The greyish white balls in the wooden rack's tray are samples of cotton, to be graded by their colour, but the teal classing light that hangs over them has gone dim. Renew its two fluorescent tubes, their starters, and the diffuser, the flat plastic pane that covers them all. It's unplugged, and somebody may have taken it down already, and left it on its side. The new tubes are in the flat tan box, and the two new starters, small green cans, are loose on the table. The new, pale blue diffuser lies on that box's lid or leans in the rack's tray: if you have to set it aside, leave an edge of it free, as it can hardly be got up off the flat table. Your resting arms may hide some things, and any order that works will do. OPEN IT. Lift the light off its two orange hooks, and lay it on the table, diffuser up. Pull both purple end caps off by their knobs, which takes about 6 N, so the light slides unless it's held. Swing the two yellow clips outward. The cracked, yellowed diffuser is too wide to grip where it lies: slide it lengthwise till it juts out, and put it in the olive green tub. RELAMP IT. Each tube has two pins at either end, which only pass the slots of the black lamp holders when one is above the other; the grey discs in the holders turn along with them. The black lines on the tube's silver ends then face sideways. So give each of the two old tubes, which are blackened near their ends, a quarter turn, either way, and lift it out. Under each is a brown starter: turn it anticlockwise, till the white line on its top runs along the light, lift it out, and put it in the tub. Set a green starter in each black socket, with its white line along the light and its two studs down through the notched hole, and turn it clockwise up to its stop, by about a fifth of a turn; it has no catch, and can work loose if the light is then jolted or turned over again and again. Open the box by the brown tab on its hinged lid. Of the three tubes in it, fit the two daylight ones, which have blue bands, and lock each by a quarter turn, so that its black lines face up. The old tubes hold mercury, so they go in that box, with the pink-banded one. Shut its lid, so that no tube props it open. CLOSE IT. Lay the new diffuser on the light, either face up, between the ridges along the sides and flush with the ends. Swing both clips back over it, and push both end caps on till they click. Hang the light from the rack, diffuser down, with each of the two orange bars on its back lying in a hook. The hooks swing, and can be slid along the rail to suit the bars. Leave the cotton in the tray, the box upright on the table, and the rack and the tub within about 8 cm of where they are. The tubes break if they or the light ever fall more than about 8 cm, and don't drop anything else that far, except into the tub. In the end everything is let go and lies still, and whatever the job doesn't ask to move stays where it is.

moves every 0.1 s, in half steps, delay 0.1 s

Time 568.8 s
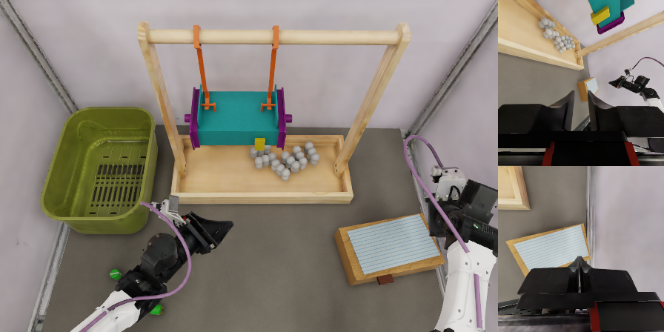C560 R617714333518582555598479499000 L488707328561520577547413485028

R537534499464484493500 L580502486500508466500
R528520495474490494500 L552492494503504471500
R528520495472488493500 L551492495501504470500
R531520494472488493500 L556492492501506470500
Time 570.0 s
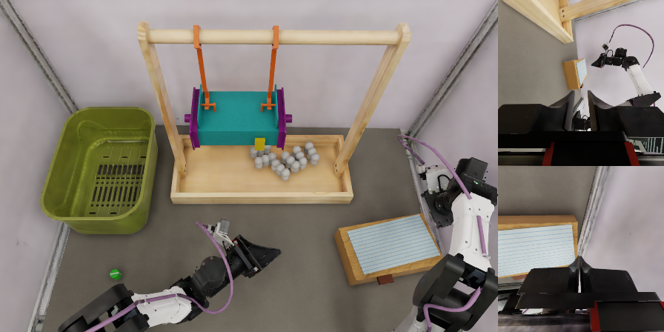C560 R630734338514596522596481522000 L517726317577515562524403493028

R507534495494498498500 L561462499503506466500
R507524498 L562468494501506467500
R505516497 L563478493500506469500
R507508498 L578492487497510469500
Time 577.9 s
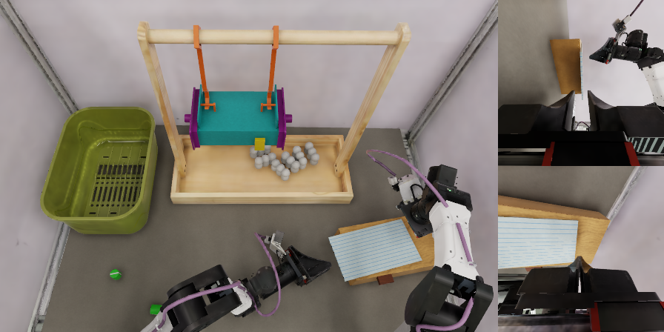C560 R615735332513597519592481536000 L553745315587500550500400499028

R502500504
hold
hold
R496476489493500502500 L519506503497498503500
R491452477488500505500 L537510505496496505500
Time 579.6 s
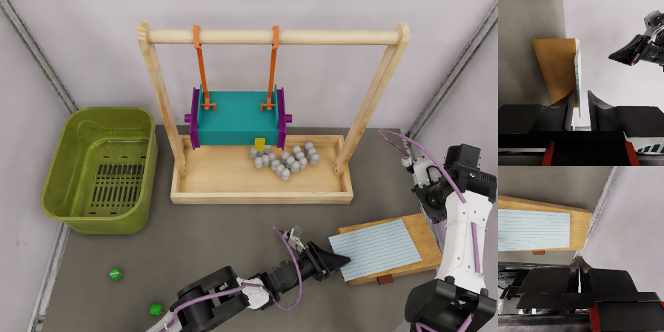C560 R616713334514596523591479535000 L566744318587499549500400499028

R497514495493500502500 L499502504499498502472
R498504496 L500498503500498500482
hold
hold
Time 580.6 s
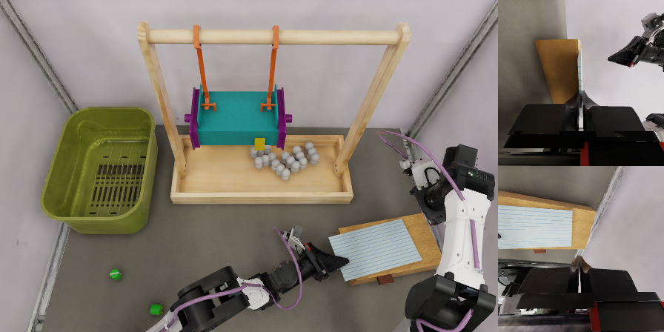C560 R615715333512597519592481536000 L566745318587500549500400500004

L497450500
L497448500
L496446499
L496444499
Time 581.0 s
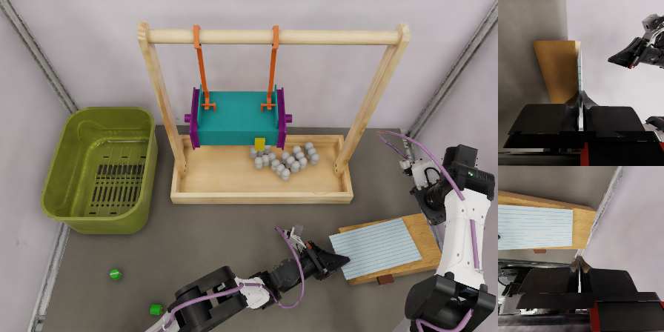C560 R615715333512597519592481536000 L566743319587503550503400501004

L494440498502500494497
L494440498504500493497
L495442496504502493497
L494444495505502491497
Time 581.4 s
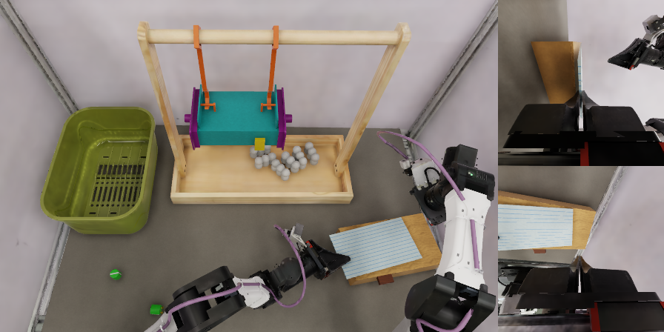C560 R615715333512597519592481536000 L566742319586504550504400502004

L494444495505502491497
L494444495505502491497
L494444495505502491497
L495446496505502491497
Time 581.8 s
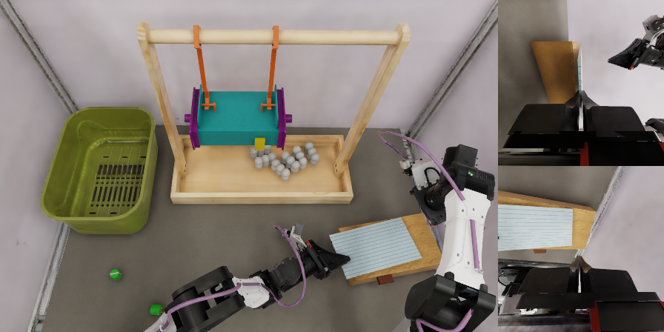C560 R615715333512597519592481536000 L566741319586505550505400502004

L500452497505502491497
L500470497504502493497
L500490497
hold
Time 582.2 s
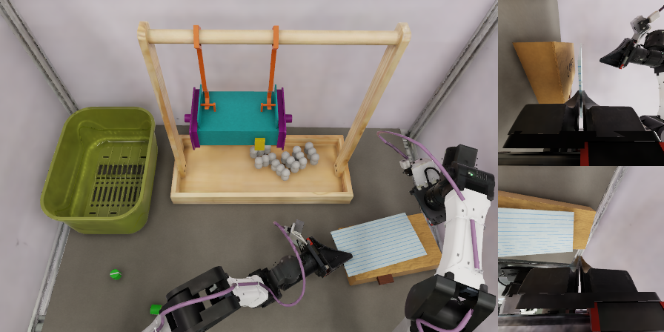C560 R615715333512597519592481535000 L566735319586501550501400500004

L500504497
hold
L500504500
L500506500
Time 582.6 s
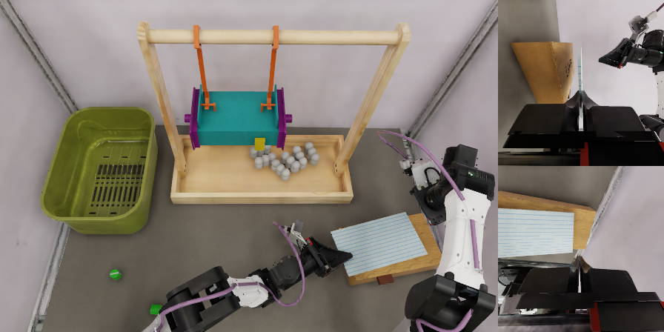C560 R615715333512597519592481535000 L566734319586500550500400500004

L501508498
L501510498
L501510498
L501510498
L471502504496486502497
L441496508493472502497
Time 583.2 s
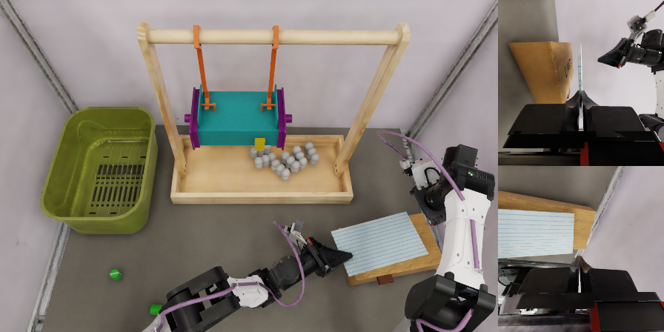C560 R615715333512597519592481535000 L565734318587499550500400500004

L434490510493468502497
L425456515494460498497
L422428519498458493497
L412434512495456496497
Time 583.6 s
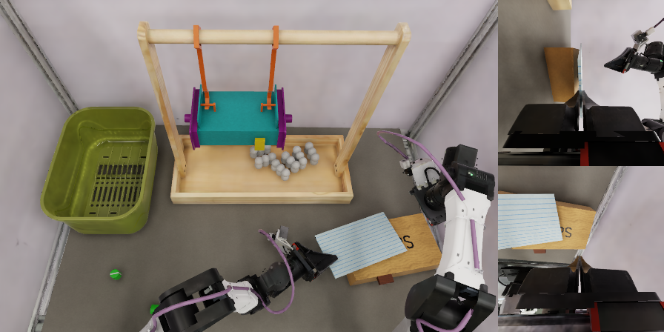C560 R615715333512597519592481535000 L553738319578508562506400505004

L407442509494456498497
L404454509493454499497
L399468509490454502497
L426480511492464504497
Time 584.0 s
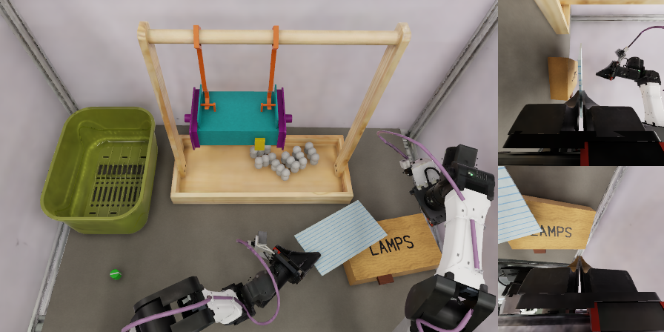C560 R615715333512597519592481535000 L542731318568509573505400507004

R487500503508494506540 L422490513491464505497
R475500508515488513540 L419496513491462508497
R462500508522484518537 L400504508487458513497
R466494503520484517506 L421500507490466509497
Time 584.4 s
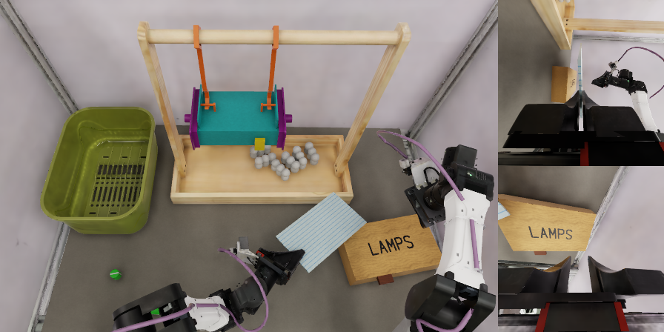C560 R614717334508597522592484536040 L528729319555513583505401512004

R463482498524482518500 L419496513490466509497
R460478495527482517500 L413502517490464509497
R452484489529480521500 L397514518487460515497
R456486490524482518500 L412514515488464514497
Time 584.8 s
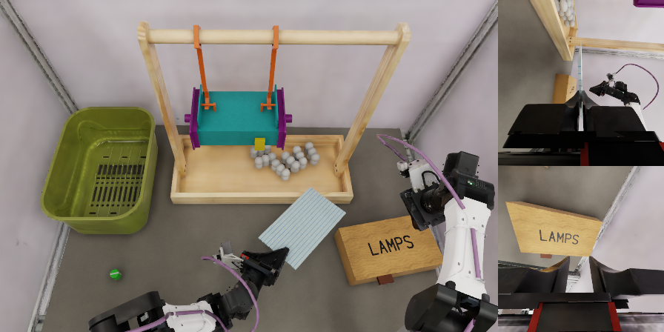C560 R610716333500595530591487539042 L520726319545515588504401515004

R455484494526480519500 L409512518488464514497
R454486493527478520500 L403514523488464514497
R448490488528478523500 L386518525487462515497
R455488489525480520500 L397518524490466515497
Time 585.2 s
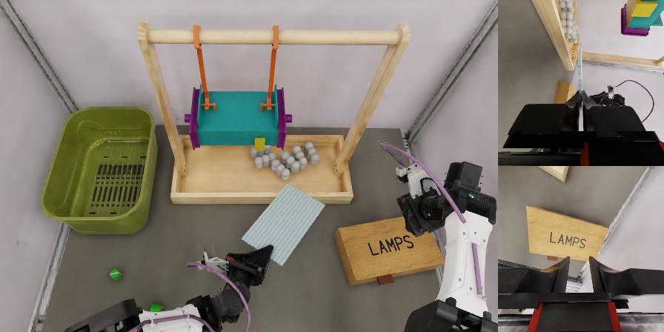C560 R603716331489591539589492544042 L507724321532519593503402519004

R449484489529478521500 L399516525490468515497
R444484490531476523500 L400518526490470515497
R440490484531476526500 L396522528490470515497
R437484484534474525500 L392518535491470514497
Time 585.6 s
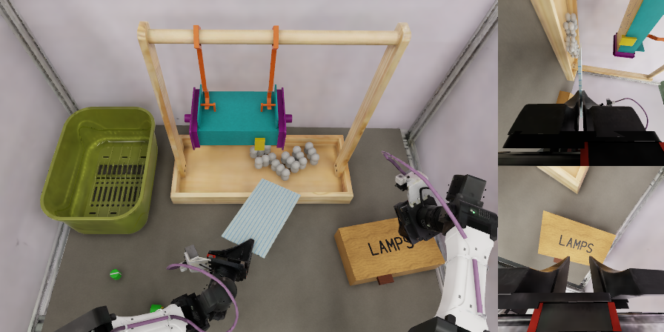C560 R598715329479586546587495549042 L496722324523522595502402522004

R436482486535474527500 L394516540493472512497
R439484486534474525500 L401520538493476512497
R439484486534474525500 L409522544494480511497
R441484487534474525500 L419524547492486509497
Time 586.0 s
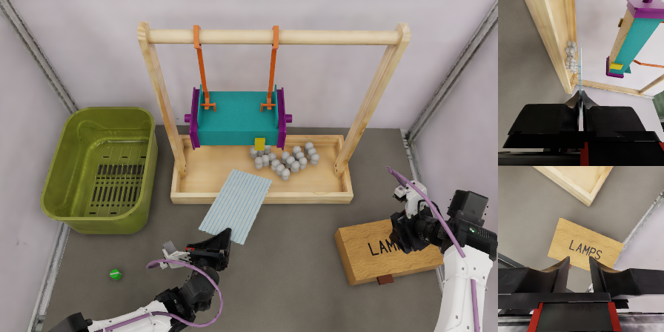C560 R591715326466577554584498555042 L481720330510522597499403522004

R441486487532476527500 L428524552494488508497
R439484486534476528500 L436528558496492507497
R437484484535476527500 L448532563499494507497
R439484483535476527500 L458540564498496509497
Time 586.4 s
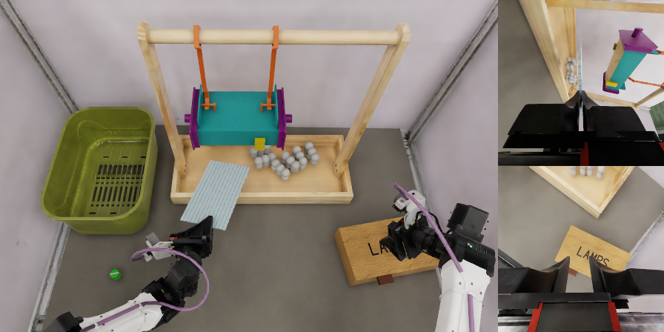C560 R585714323454566559580501561042 L469721339502523597496403523004

R437482482537474528500 L466554566497496510497
R434482479538474529500 L475554568498496509497
R444484482534476525500 L487538557501498506497
R444486480531478526500 L495532556501498506497
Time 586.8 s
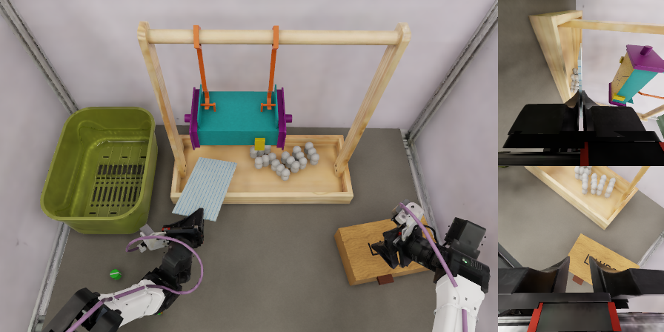C560 R577714320442551563574502567042 L462733349497527596498404527004

R450486482528480523500 L500522550
R450492479526482522500 L500524550502498504497
R460492482522484518500 L498522540
R463490485520486517500 L497520534
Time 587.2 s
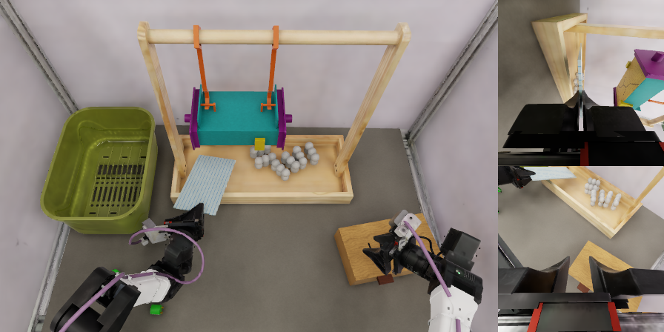C560 R572714318435542563570502571042 L461737354497527596498404527004

R467492486518486515500 L499514530
R467496483516488516500 L499516533
R467496483514488514500 L497520529499496504497
R470494486514488514500 L498518527498496506497
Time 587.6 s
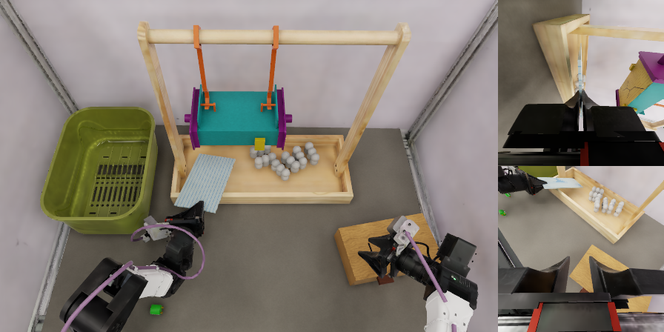C560 R569714317431536563568501574042 L461739357496527596498404527004

R472494484513490513500 L498514524498496506497
R472496484511490515500 L497514526499498504497
R470496483511490515500 L495520525498498506497
R475494487510490513500 L493518520498498506497
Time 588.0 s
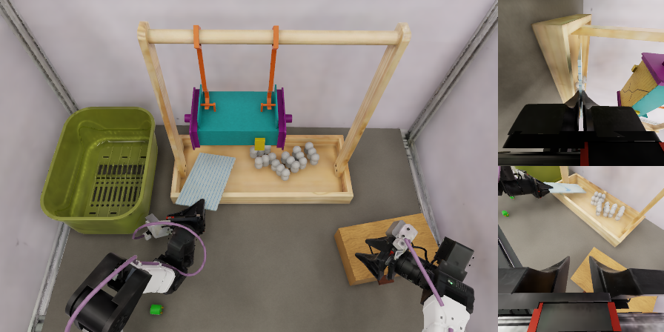C560 R567715316429532563566499575042 L461741359496527596498404527004

R479494488507492511500 L497512516498498506497
R481494489505492509500 L500504513
R483496489502494510500 L500502513
R483496489504494511500 L498504512
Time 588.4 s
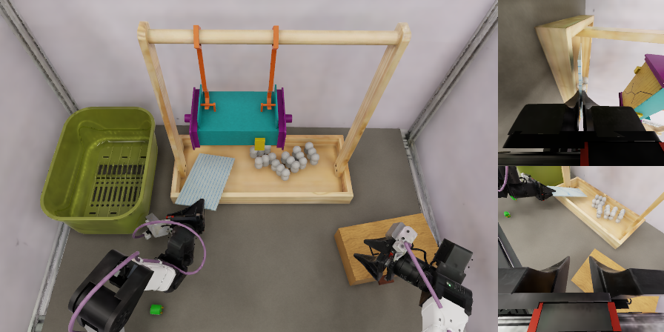C560 R567714316428530563565499576042 L461742360496528596499404528004

R483496489502494510500 L498504512
R485498490504494508500 L497506510
R489498494503496505500 L495510506
R494498495 L493510502
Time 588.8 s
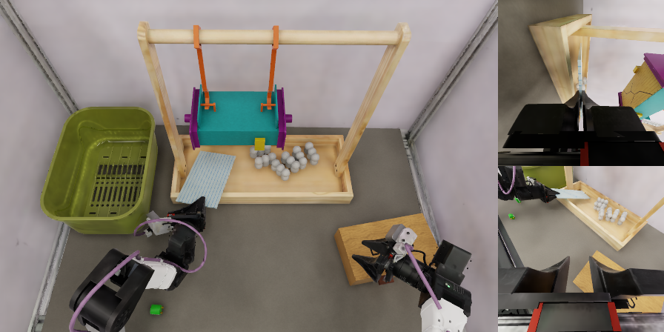C560 R565714315426527562564500577042 L462742361496527596499404527004

L494508501
L496504499
L498504499
L498504499
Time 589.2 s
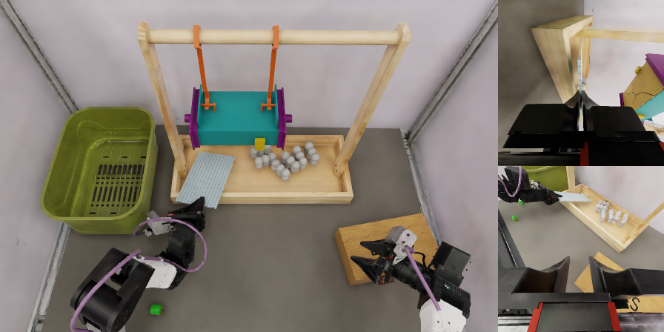C560 R564714314425525561563501578042 L461742362496528596500404528004

hold
hold
hold
hold
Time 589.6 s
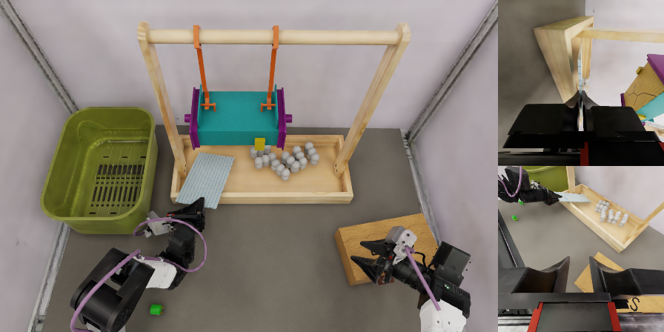C560 R564714314425525561563500578042 L461743361495528596501404528004

hold
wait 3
L502502501503500500497
L502504501
L502514501
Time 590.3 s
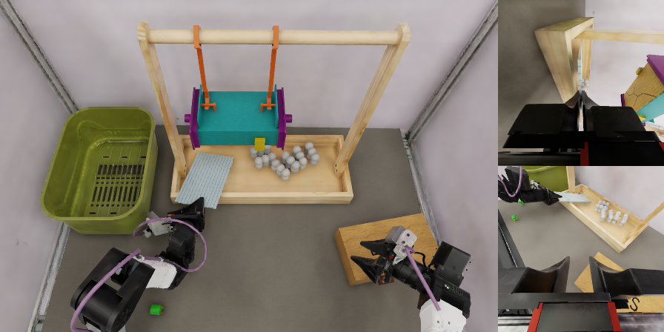C560 R564714314425525561563500578042 L461743361494528596501404529004

L503516500
L503506500
hold
hold
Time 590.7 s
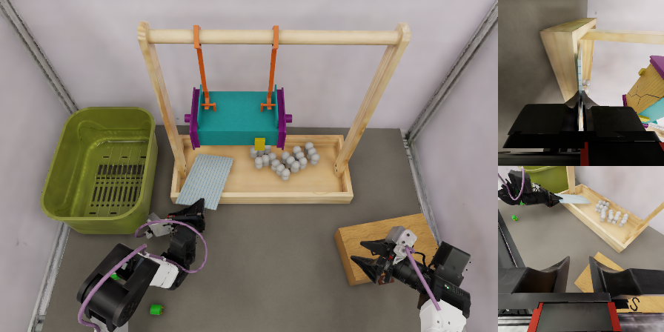C560 R564714314425525561563500578042 L461746362494528596501404528004

hold
L503500497500502500514
L503500497500502500506
hold
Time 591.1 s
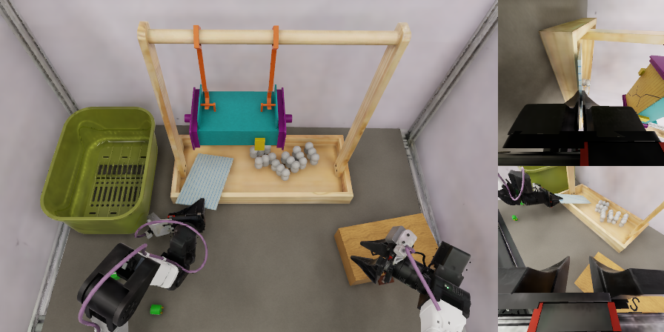C560 R564714314425525561563500578042 L461745362494527596500404527013

L501504496
L500506497
L500506497
L501506496
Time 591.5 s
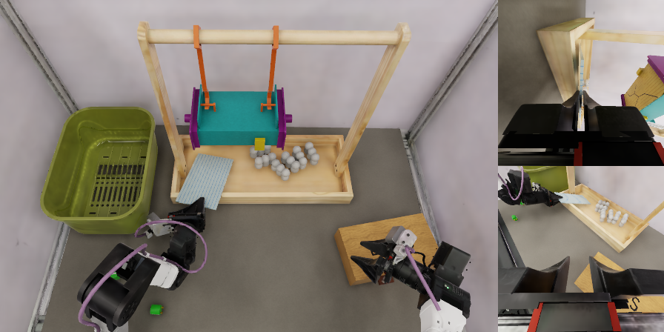C560 R564714314425525561563500577042 L461745362494526596500404526008

L501506496497500500508
L501506496497500500508
L500506497497500500506
L497506497
L497506497
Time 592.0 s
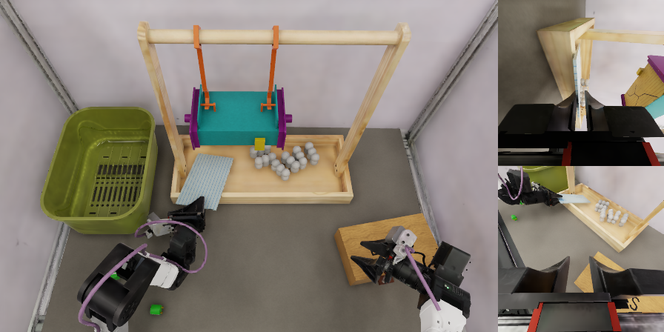C560 R564714314425526561563500577042 L461745362494526596500404526016

L500506497
L500506497497500500512
L500504497497500500512
L498504499499500502509
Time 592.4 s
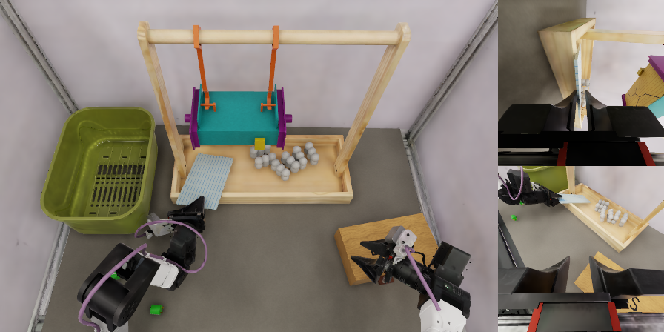C560 R564714314425526561563500577042 L461746362494527596500404527027

hold
hold
hold
L504492483
L506488468
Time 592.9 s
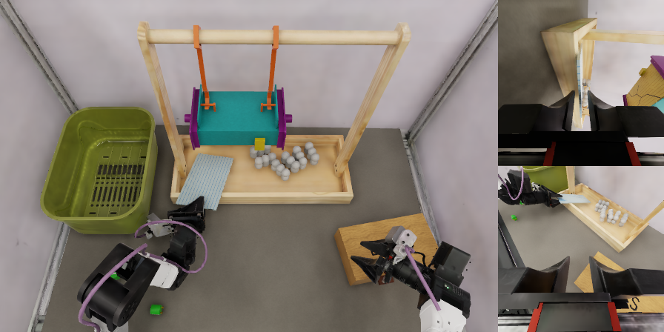C560 R564714314425526561563500577042 L460746361494528596501404528028

L505482460
L505470473505498497500
L500466482507496495500
L497474485504494495500
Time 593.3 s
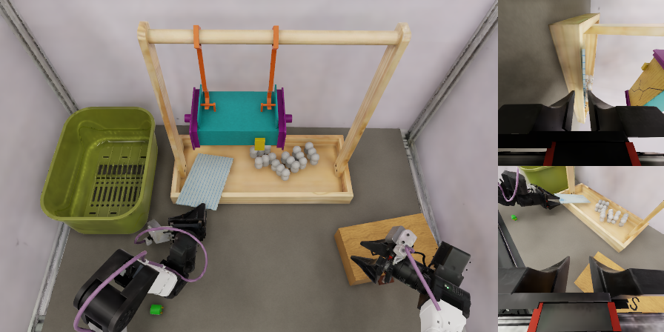C560 R564714314425526561563500577042 L462746356496529596503404529028

L496480483503494497500
L498480483
L497480485
L496482483
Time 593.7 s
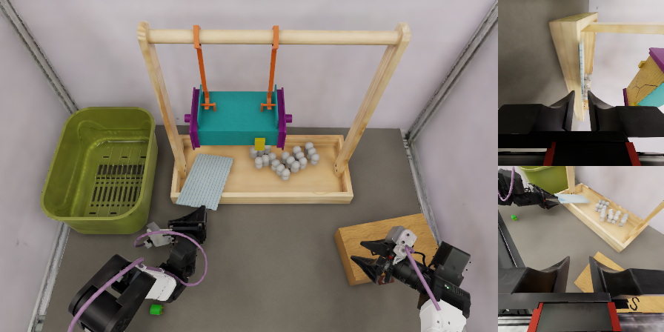C560 R564714314425526561563500577042 L462745353496529596502404529028

L496482483
L495482491
L495484496
L493488502
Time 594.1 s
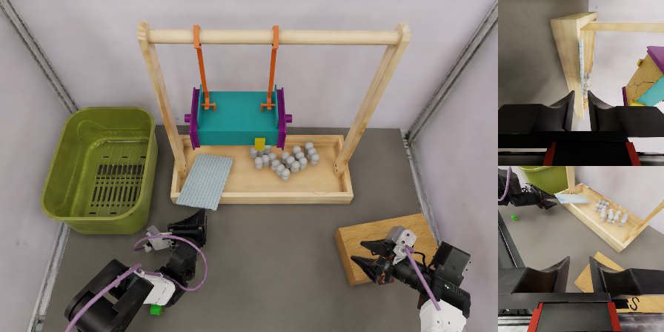C560 R564714314425526561563500577042 L463743351496529596502404529028

L493490502
L494490501
L494490501
L494490501
L497492500
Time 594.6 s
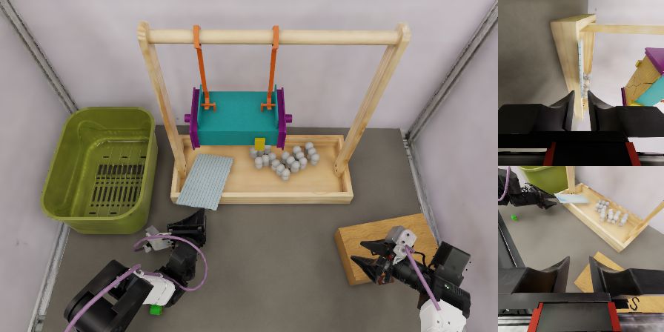C560 R564714314425526561563500577042 L462743351494528596501404528028

L499496502
L500500500
hold
hold
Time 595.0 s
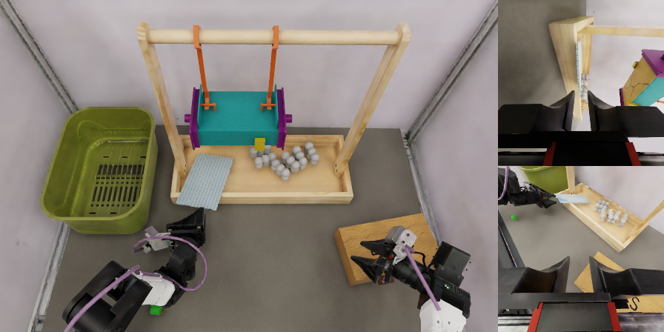C560 R564714314425526561563500577042 L462742351493528596500404528028

L509476505492498506540
L518452513487494513540
L535406527491492511540
L546372541499490507522
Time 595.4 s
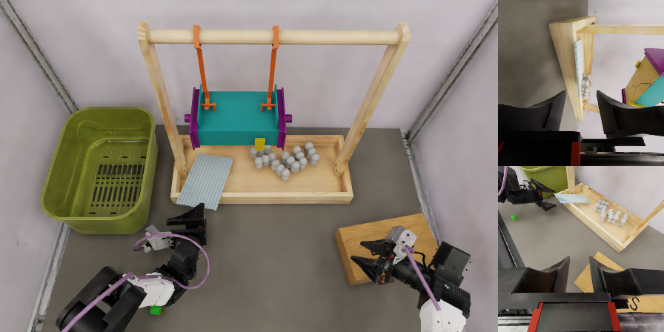C560 R564714314425526561563500577042 L463738351492530595503405530068

L548376542502488507517
L544392541502484510507
L548398542507480511500
L551392548511478509500
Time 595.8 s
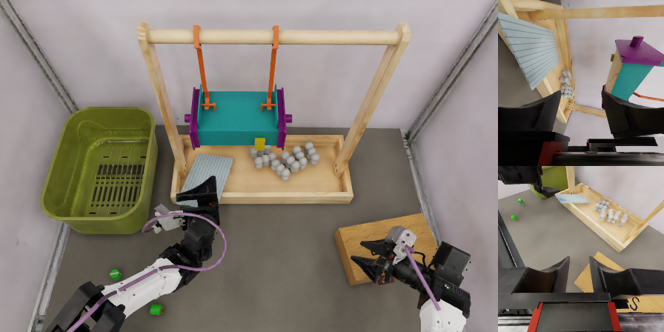C560 R564714314425526561563500577042 L473714358488523597501403524087

L562396554518476507500
L569408558519474508500
L561442548515476510500
L549468541511478512500
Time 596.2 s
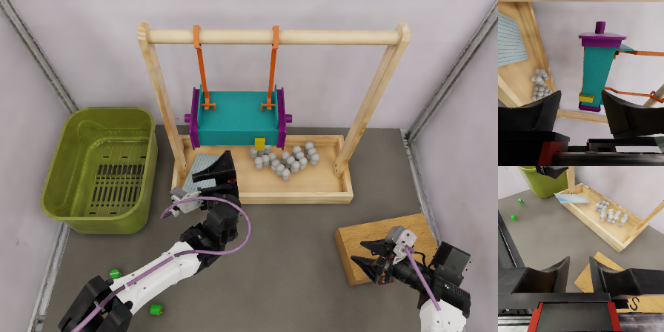C560 R564714314425526561563500577042 L485694366480511597496401511087

L534486531508482509500
L524490528508486509500
L524488525508488506500
L522488521506492505500
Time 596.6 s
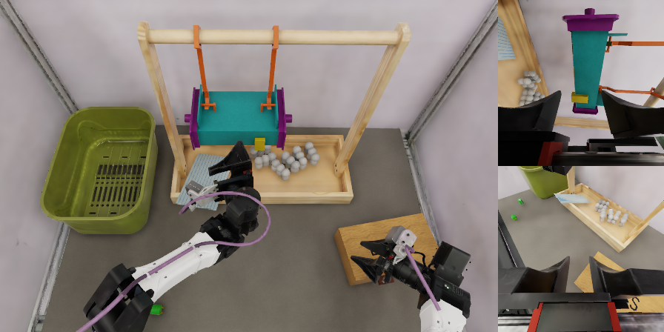C560 R564714314425526561563500577042 L490691370471506596499400506087

L523488519507494504500
L524494518505496504500
L523496519505496504500
L526498519505496504500
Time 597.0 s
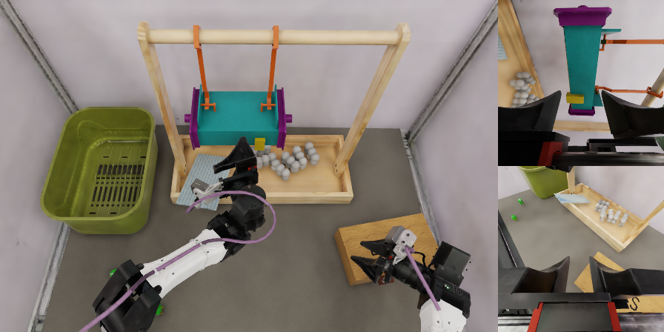C560 R564714314425526561563500577042 L492689371468503595498400502087

L523500516503498505500
L518504513
L514506512
L512504510
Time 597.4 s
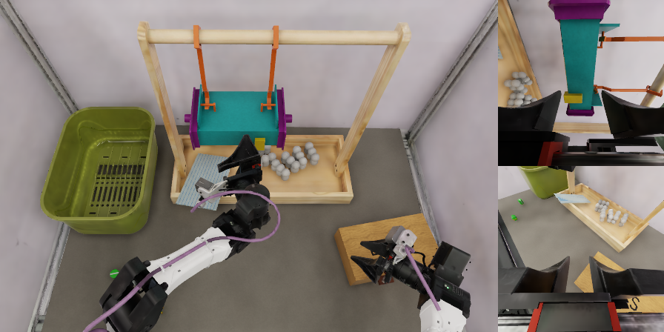C560 R564714314425526561563500577042 L494688372466501594499400500087

L514506512
L514508512
L512508510
L508508506
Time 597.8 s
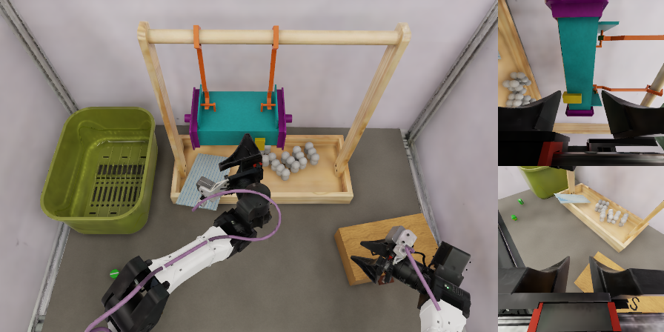C560 R564714314425526561563500577042 L495688373466500594500400500087

L505504504
L503498503
L502496501
hold
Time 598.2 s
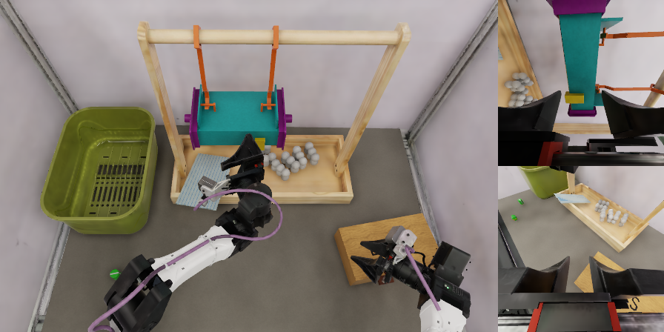C560 R564714314425526561563500577042 L495688373466500594501400501087

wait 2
L499502520
L495502540
L491504555
L482510563
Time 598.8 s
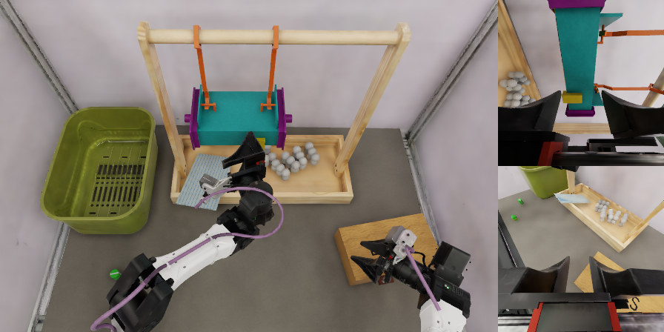C560 R564714314425526561563500577042 L496687376467499594500400499087

L474514562
L475512558496502505500
L486510538497504503500
L488508534
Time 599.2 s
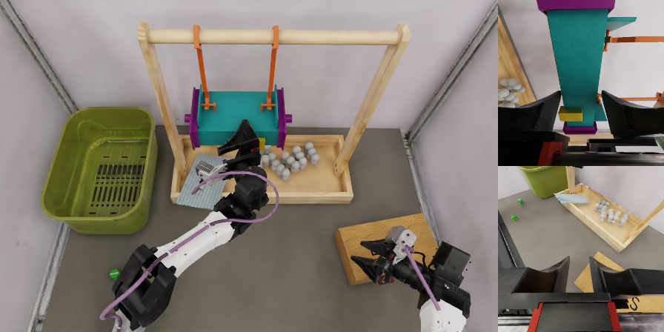C560 R564714314425526561563500577042 L492688385466499594500400499087

L487506531497502503500
L486504533499500502500
L484506528
L486510520
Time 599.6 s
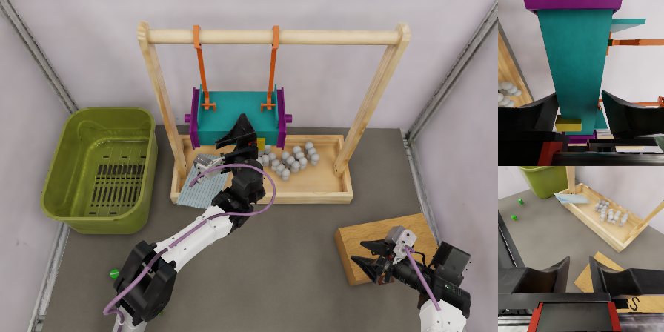C560 R564714314425526561563500577042 L491687389466498594499400498087

L491510511
L495508506
L495508506
L495508506
